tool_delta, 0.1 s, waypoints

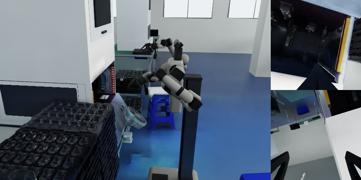R 61 385 2048, -92 38 14, -25 -28 -93, 89. L -48 542 1516, -83 55 11, 2 22 -97, 0. Camera 782, 0 34 94, 100 0 0

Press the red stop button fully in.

L533518537497507503500
